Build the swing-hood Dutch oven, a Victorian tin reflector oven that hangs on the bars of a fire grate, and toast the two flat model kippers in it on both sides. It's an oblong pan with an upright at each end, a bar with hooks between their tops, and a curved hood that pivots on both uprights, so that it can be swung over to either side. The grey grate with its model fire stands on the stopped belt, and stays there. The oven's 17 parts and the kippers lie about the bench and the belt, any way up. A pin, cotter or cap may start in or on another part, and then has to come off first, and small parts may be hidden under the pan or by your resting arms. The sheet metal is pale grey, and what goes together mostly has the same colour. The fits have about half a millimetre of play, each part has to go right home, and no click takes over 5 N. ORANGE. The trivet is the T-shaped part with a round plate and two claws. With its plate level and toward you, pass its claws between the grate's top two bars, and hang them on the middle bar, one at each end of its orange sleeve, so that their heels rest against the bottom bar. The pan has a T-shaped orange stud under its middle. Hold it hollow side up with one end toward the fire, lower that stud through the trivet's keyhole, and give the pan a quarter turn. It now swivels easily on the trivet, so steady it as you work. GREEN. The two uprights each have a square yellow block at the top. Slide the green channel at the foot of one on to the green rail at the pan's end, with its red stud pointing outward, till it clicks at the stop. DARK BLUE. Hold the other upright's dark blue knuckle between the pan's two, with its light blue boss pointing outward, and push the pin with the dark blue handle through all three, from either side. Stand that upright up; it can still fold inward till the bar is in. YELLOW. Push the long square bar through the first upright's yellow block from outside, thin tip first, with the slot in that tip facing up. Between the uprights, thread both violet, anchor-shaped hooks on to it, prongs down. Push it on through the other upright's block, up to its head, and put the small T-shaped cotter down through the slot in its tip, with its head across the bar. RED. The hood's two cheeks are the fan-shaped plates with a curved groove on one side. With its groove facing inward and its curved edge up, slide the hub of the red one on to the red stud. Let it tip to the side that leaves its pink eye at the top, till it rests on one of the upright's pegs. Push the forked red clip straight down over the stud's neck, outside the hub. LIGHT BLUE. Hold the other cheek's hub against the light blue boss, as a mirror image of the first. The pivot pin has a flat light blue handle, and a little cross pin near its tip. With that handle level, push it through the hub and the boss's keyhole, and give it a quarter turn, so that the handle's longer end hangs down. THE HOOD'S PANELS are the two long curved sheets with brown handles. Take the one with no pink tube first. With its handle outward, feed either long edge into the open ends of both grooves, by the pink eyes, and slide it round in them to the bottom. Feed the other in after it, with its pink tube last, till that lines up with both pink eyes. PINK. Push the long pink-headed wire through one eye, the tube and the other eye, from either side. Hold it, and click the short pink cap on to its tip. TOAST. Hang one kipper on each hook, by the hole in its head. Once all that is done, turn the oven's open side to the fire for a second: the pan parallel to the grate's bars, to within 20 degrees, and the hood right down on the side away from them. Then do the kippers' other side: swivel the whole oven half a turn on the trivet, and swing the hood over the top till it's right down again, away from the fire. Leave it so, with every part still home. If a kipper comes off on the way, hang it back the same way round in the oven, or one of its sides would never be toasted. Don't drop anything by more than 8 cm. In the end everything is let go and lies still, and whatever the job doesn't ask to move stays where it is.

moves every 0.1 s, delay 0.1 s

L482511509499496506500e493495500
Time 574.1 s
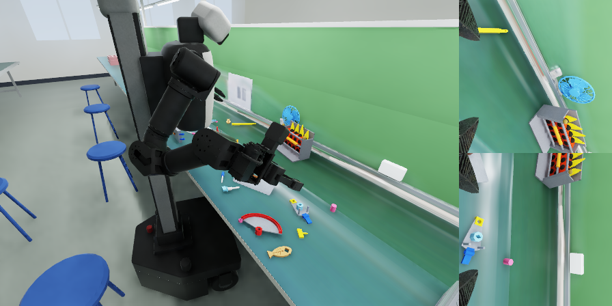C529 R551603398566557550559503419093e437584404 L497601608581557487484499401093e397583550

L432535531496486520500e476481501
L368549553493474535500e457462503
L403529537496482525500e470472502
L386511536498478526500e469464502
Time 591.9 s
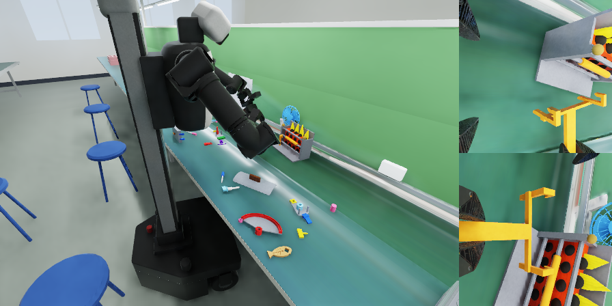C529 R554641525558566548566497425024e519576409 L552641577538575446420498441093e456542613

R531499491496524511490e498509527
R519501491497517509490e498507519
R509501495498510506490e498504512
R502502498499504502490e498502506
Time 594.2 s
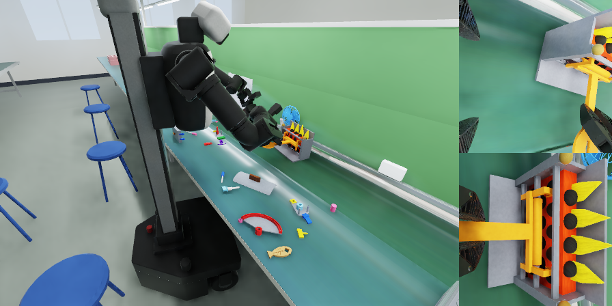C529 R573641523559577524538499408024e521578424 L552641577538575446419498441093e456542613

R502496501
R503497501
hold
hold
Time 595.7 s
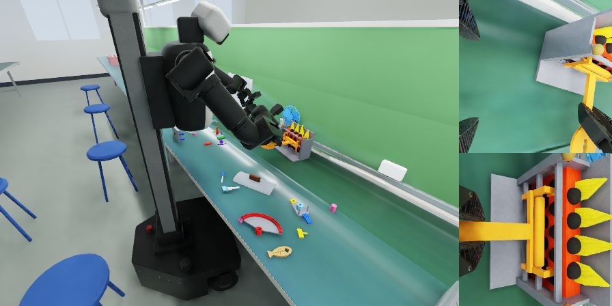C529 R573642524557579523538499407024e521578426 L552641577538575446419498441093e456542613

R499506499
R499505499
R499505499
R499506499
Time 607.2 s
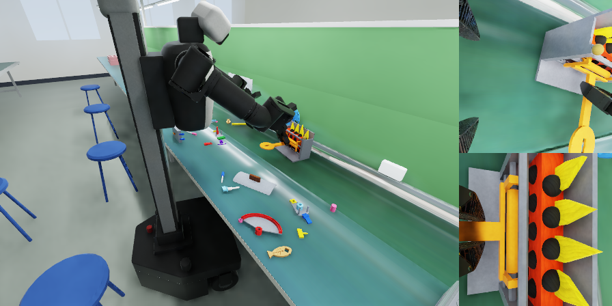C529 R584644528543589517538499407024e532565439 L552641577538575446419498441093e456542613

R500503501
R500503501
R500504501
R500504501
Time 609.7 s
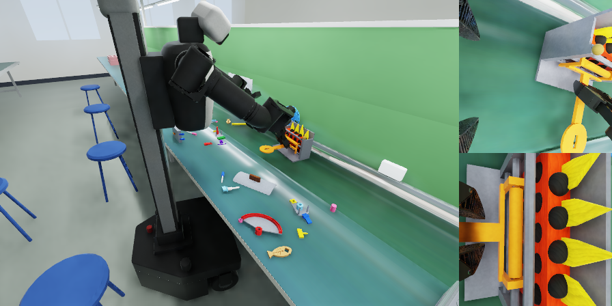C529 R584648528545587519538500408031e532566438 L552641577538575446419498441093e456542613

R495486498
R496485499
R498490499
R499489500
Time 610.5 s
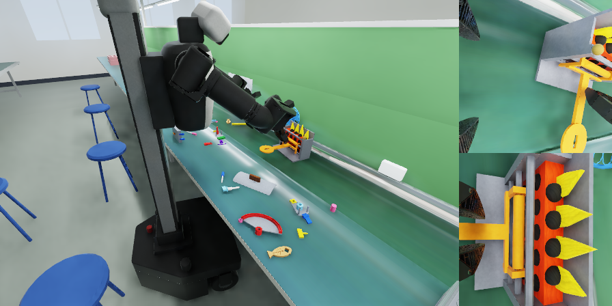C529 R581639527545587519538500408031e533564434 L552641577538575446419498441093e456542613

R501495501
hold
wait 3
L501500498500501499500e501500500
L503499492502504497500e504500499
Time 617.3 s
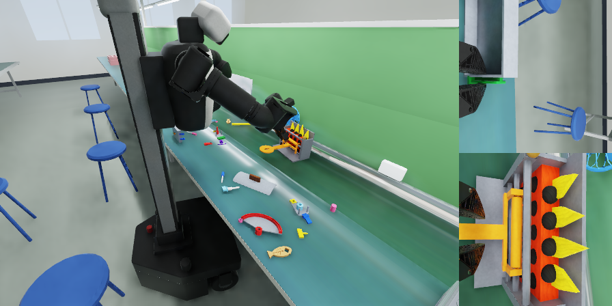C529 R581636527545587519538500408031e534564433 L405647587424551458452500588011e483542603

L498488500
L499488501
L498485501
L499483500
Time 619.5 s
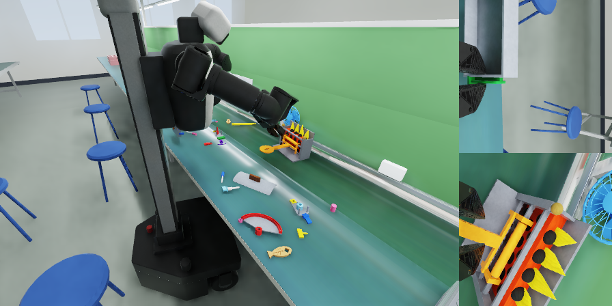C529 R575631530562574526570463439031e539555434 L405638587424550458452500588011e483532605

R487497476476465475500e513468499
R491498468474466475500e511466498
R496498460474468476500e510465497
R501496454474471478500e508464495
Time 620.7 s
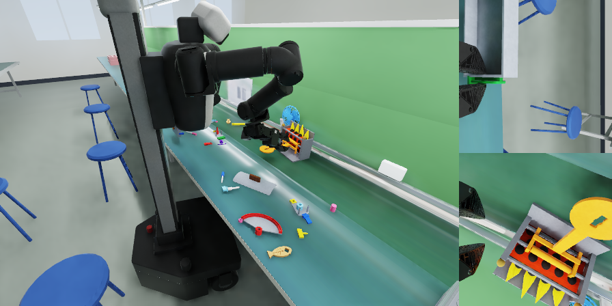C529 R575622488574552542518424562031e546521430 L405638587424550458452500588011e483532605

hold
hold
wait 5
L507502498499501498491e501498499
L527505493496503493491e505489498
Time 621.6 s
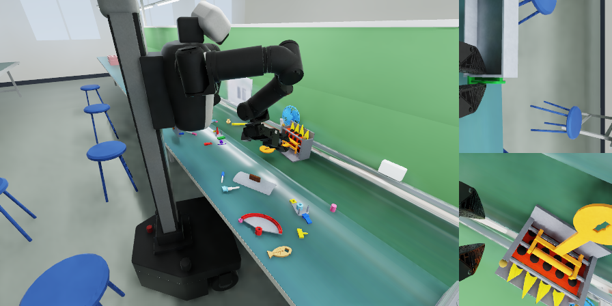C529 R575622487574551543516424563031e546520430 L405638587424550458452500588011e483531605

L555509485493507486491e510478496
L581509478491512479491e513465493
L599503474490516474491e513454491
L610493471490519470491e510446488
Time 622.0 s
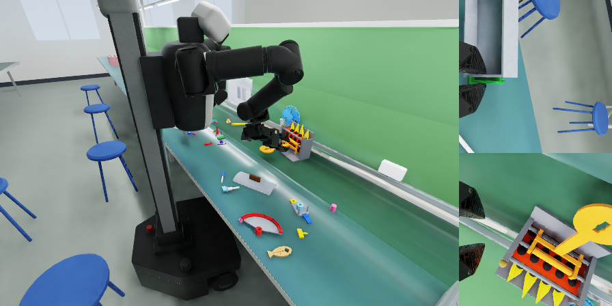C529 R575622487574551543516424563031e546520430 L427640581431561462466518592011e486522603

L613482470491522468491e505441486
L609470470493525468491e499439484
L600462471495526469491e493442483
L586459472497524472491e489447483
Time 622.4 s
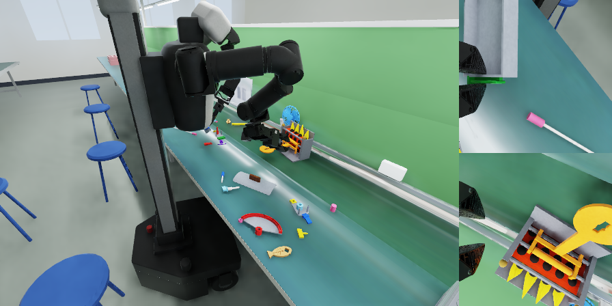C529 R575622487574551543516424563031e546520430 L470632571452584474509534593011e487500598

L568461476499521476491e487456484
L549467481500516482491e488466487
L529478488500510489491e492479491
L513491494500504495491e497491496
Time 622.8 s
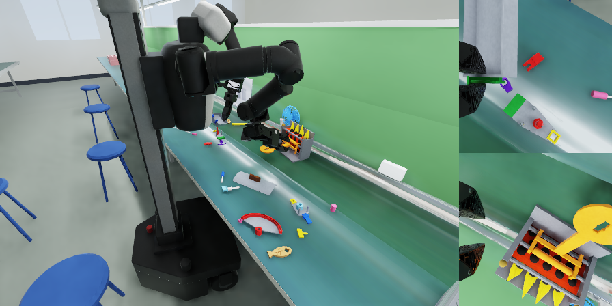C529 R575622487574551543516424563031e546520430 L494619562473595483543528586011e483484592

L504498497
L502500498
L502499498
L502499498
L502500498
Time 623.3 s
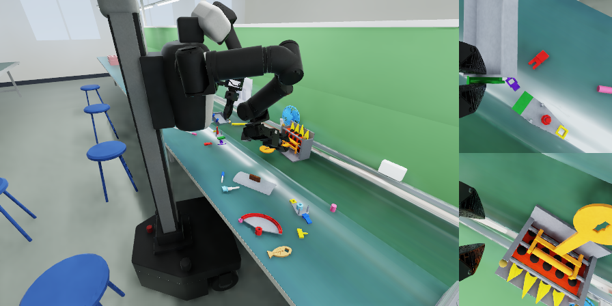C529 R575622487574551543516424563031e546520430 L496617562475595484545526585011e482482591

hold
hold
L511504500499502498491e504503499
L541513498498507491491e514510496
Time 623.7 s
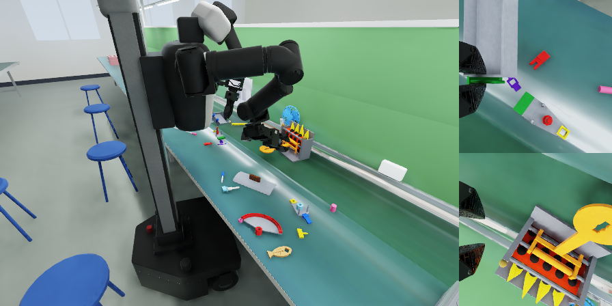C529 R575622487574551543516424563031e546520430 L497617561475595483546527585011e483483591

L578523490497513483491e526520492
L604529474494518478491e536531488
L615529453490521475491e540541484
L610524434487523475491e538547482
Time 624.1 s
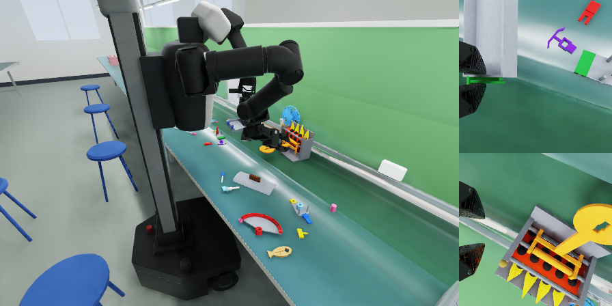C529 R575622487574551543516424563031e546520430 L531627554497598480569517571011e493492587

L594518423485524477491e534550481
L573512422486521481491e527547482
L549507436489516486491e519539485
L527503458492509491491e510525491
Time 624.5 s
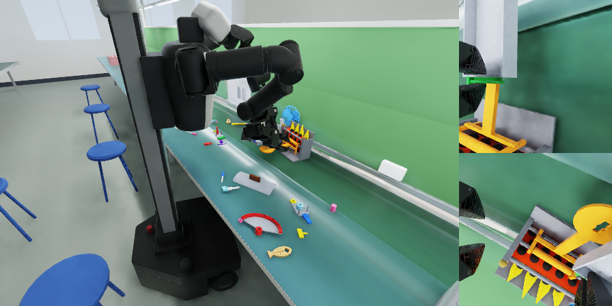C529 R575622487574551543516424563031e546520430 L566633525517590459590503543011e505509581

L510502483496503497491e504511496
L502501497
hold
hold
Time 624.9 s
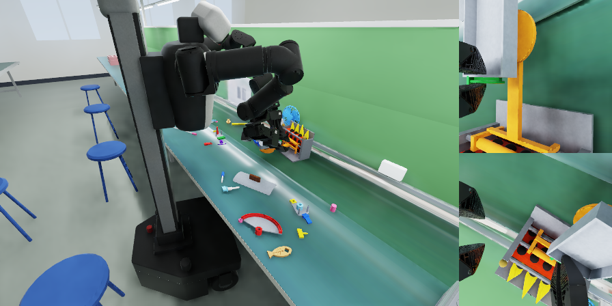C529 R575622487574551543516424563031e546520430 L570633518518587454593501538011e508515578

hold
L501504500e501503499
L501514501e503510497
L500518502e503513497
L498512503e501508499
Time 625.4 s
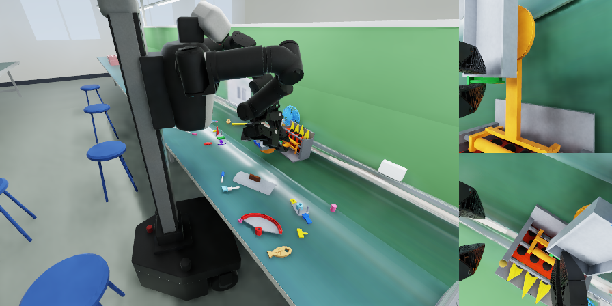C529 R575622487574551543516424563031e546520430 L571636518519586453593501538011e508516578

L500503501
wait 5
L500500501501500500491
L500501501
L500503500
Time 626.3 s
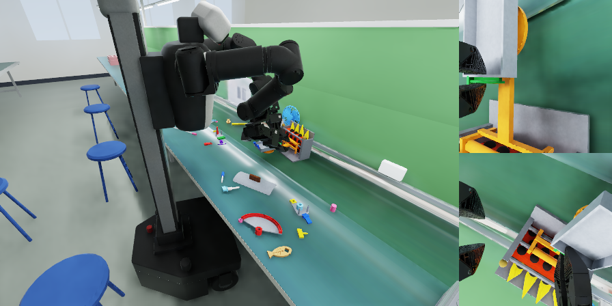C529 R575622487574551543516424563031e546520430 L571638518518587454593500538011e508518577

L500504500
L499503500
L500503500e498506505
L500504500e498508505
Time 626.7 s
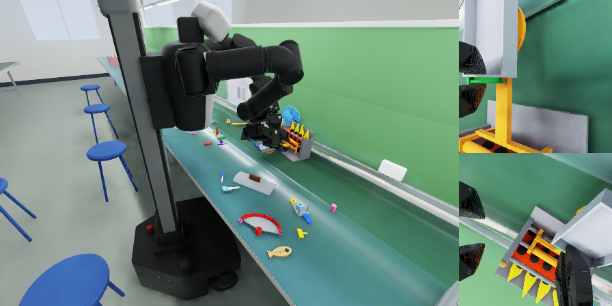C529 R575622487574551543516424563031e546520430 L571639518518587454593500537011e509519577

L500503500
hold
L500502500
L500503500
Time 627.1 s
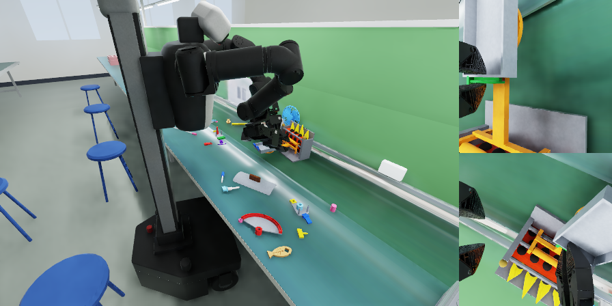C529 R575622487574551543516424563031e546520430 L570640518518587454593500538011e508521578

L500504500
L500503500
hold
hold
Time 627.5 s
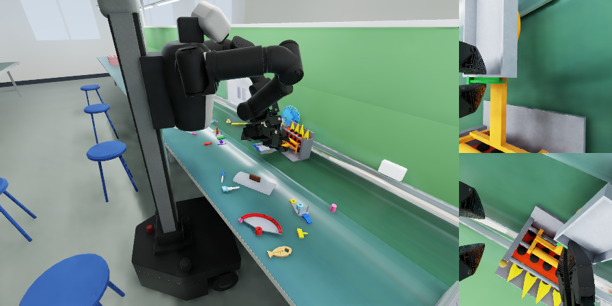C529 R575622487574551543516424563031e546520430 L570641518518587454593500538011e508521578

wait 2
L500500502500496500491
L499500504500493500491
L498500507500489500491
L497500509500485500491
L495500511500483500491
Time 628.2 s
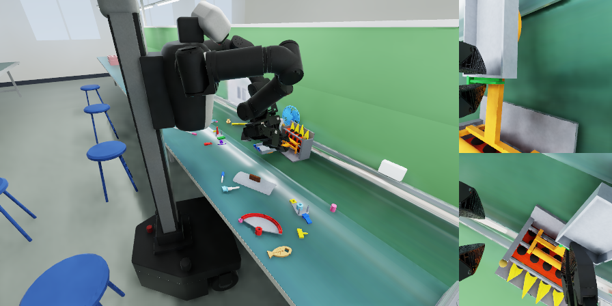C529 R575622487574551543516424563031e546520430 L570641520524587457587500549011e507521580

L494500511500482500491
L493500511500481500491
L493500511500481500491
L492500510500482500491
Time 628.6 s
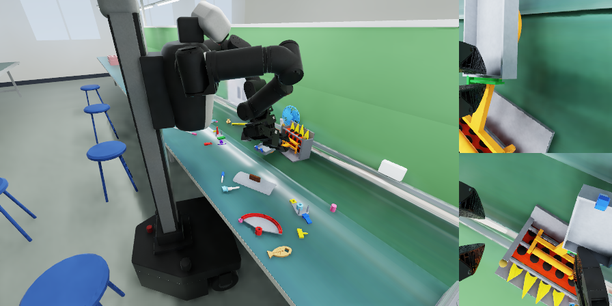C529 R575622487574551543516424563031e546520430 L568641524535587465571500570011e503521586

L491500509500482501491
L490500509500481501491
L490500508500481500491
L490500507500482500491
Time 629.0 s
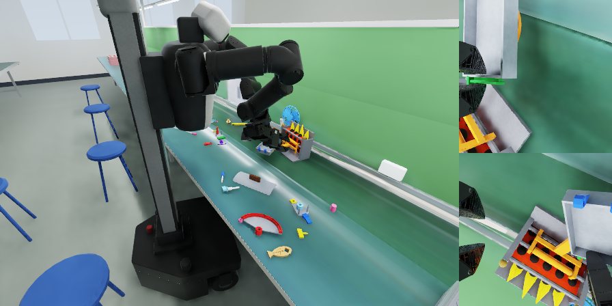C529 R575622487574551543516424563031e546520430 L565641528543587476549500587011e500523590

L489500507500482500491
L489500506499481500491
L489500505499482500491
L493500502500490500491
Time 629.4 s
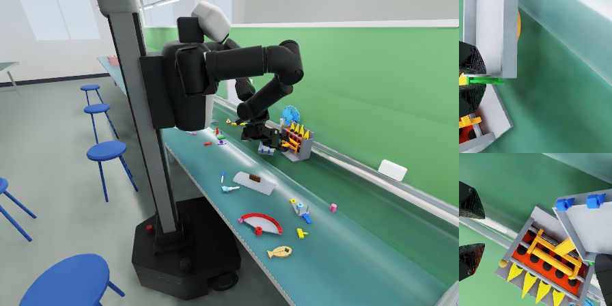C529 R575622487574551543516424563031e546520430 L561641530548587489524499597011e497527593

L493500502500490501491
L492500502499487501491
L493501502499489500491
L493501502500489500491
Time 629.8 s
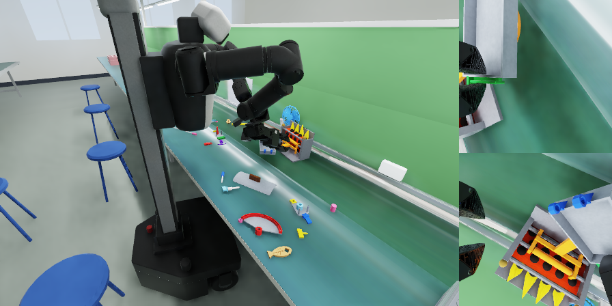C529 R575622487574551543516424563031e546520430 L559641531549587497508499600011e496530594

L492500501500489500491
L493500501500490500491
L494500500500492500491
L495500500500492500491
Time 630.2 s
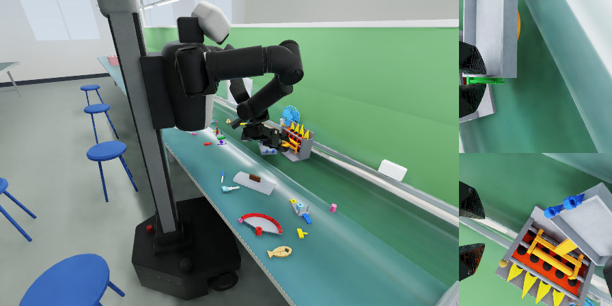C529 R575622487574551543516424563031e546520430 L556641532550587504493499600011e496534594

L495501500499492500491
L495501500499493500491
L495500500500494501491
L495500500500494501491
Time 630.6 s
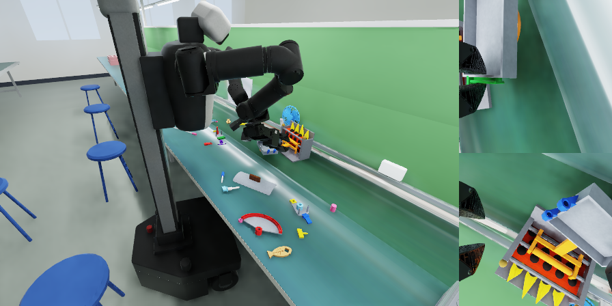C529 R575622487574551543516424563031e546520430 L554641532549587509483500598011e496537593

L496500500500495500491
L496501500500495500491
L496501500500495500491
L496500500500494500491
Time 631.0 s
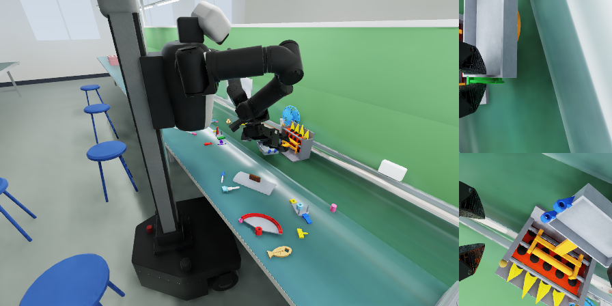C529 R575622487574551543516424563031e546520430 L553641532548587513475500597011e496539592

L495500500500494501491
L496500500500495501491
L496500500500495500491
L496501499500494500491
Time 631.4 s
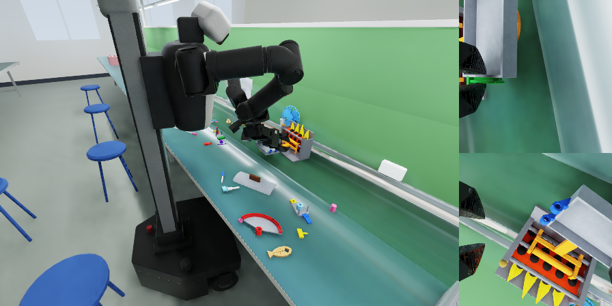C529 R575622487574551543516424563031e546520430 L552641532547587517467499595011e497541591

L496501499500495500491
L498500500
hold
hold
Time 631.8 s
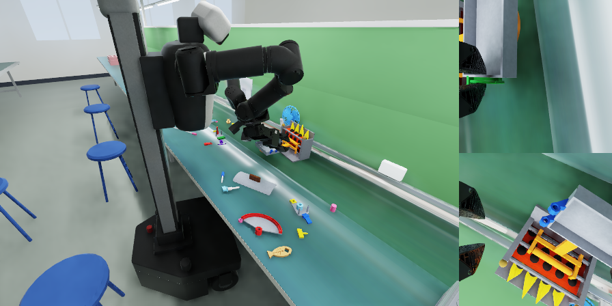C529 R575622487574551543516424563031e546520430 L551641532546587519463500593011e497543590

hold
L499500500500500500514
L499500500500500500508
L500500500500500500506
hold
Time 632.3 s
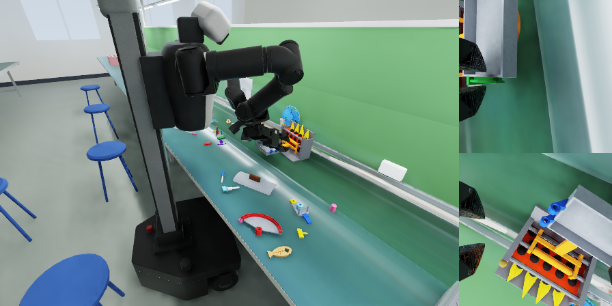C529 R575622487574551543516424563031e546520430 L551641532546587519462500593017e497543590

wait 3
L498495499
L495489498
L495486498
L496485498
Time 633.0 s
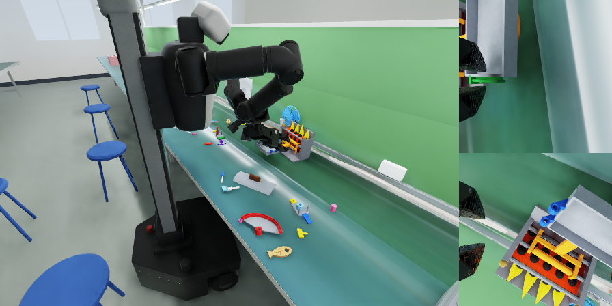C529 R575622487574551543516424563031e546520430 L549639531546587519463499593018e497542590

L499490499
L499490499
L498487499
L498485499
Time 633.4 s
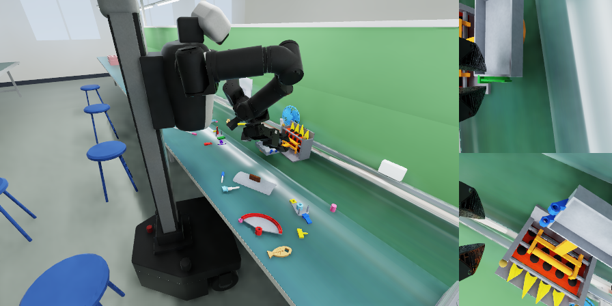C529 R575622487574551543516424563031e546520430 L548635531546587519463499593018e497540591

L499484499
L499490500
L500496499
hold
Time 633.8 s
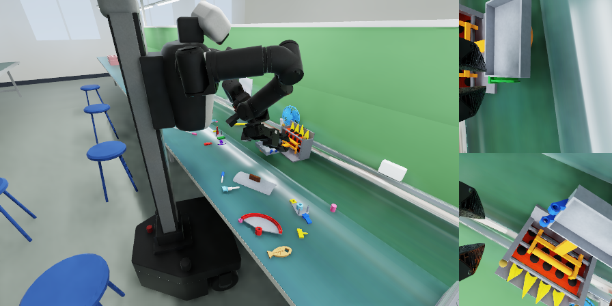C529 R575622487574551543516424563031e546520430 L547630530546587519462500593018e496537592

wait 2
L500500504500499501500e498499502
L498501514500496502500e494497507
L496502529500493503500e487495514
L492504543500489504500e480493520
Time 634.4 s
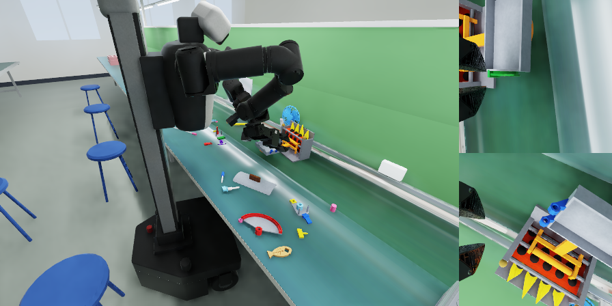C529 R575622487574551543516424563031e546520430 L546630534543588521459499591018e494537594

L487505555500485505500e473492525
L481505562499482506500e465491528
L474505568497480507500e457490530
L466505569496477507500e450489530
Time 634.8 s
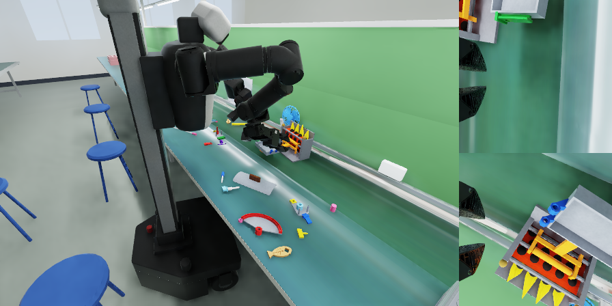C529 R575622487574551543516424563031e546520430 L540633556531591527440496580018e482534604

L459504568495475506500e445490527
L453503562493474506500e439491523
L448503556491472506500e434493518
L446502546490471504500e431496512
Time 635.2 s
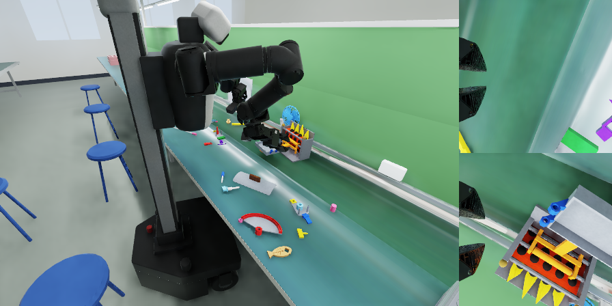C529 R575622487574551543516424563031e546520430 L523634583511596526416495554018e460530614

L445502535488471503500e430499505
L446503524487471502500e430501498
L450503515486471500500e432504492
L454502506486472499500e435505486
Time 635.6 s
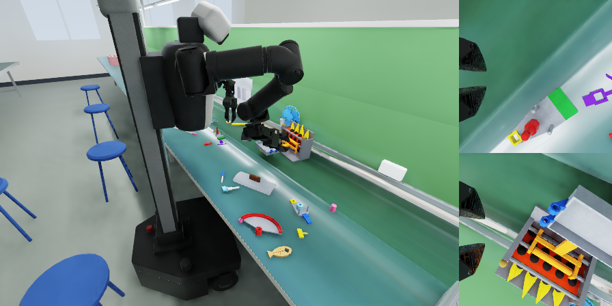C529 R575622487574551543516424563031e546520430 L501636595499599510401497516018e432530616

L460502497486473498500e440509481
L468501492486475497500e446510477
L474501489487478496500e452511475
L480500487488481496500e459511475
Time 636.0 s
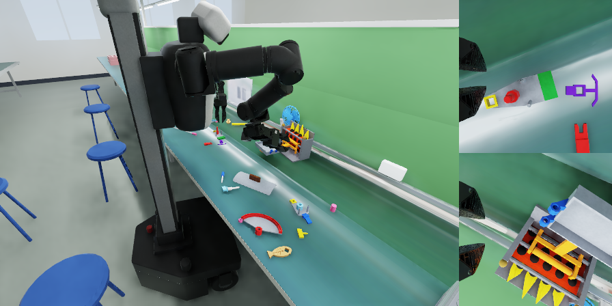C529 R575622487574551543516424563031e546520430 L485636594501599490402499480018e409533609

L485500486489483496500e467510477
L491499489491486496500e475509480
L494499491494490498500e483507485
L498499494497494499500e491505491
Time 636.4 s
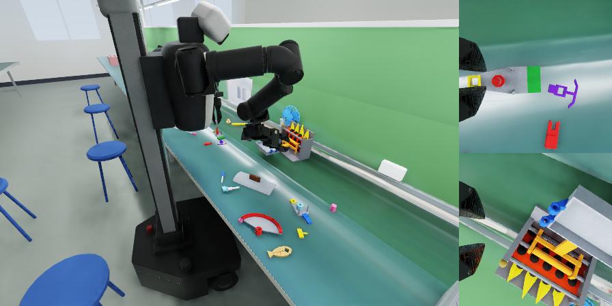C529 R575622487574551543516424563031e546520430 L480636589510597477409499459018e396536600

L500500497e496502496
hold
hold
hold
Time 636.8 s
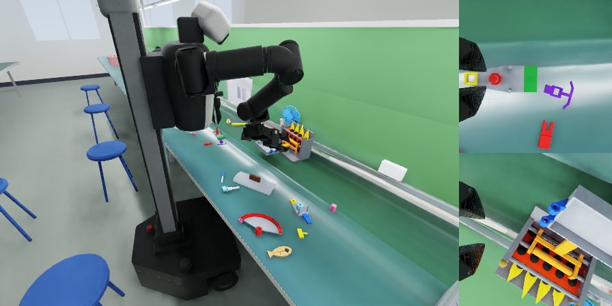C529 R575622487574551543516424563031e546520430 L479636588511596476410499456018e394537599

hold
L500506499499500499518
L501512498500500499518
L499513498500500501514
L500513497500501501506
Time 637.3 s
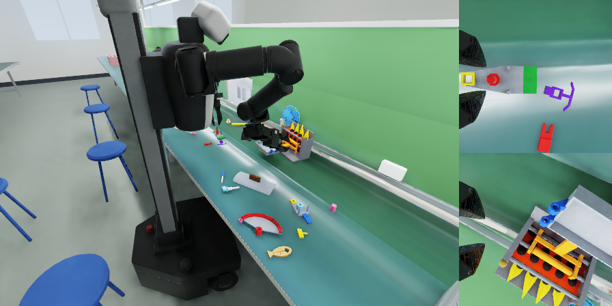C529 R575622487574551543516424563031e546520430 L480639587512596475411500455032e395538599

L501514498
L500513498
L500513498
L501514497
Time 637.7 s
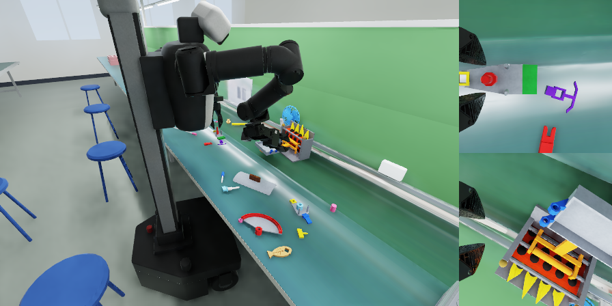C529 R575622487574551543516424563031e546520430 L480644587512596475410500456035e398539601

L501513497
L500513497
L501513497
L500509497
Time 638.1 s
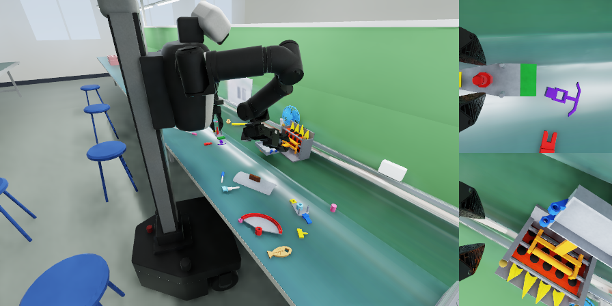C529 R575622487574551543516424563031e546520430 L481649586512596475410500456035e401539603

L500505499
L500504499
L500503500500500500474
L500501500500500500474
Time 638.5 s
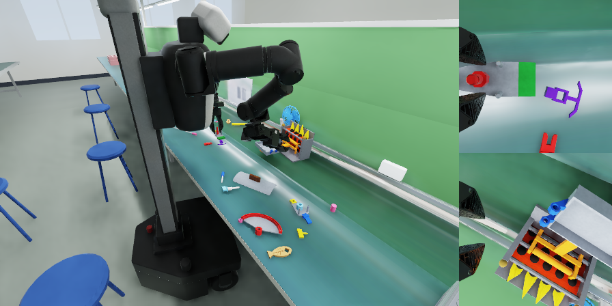C529 R575622487574551543516424563031e546520430 L481652585512596475410499456033e402540604

L501500500500500500481
L501500500500500500491
L500500500500500500491
L500500500500500500491
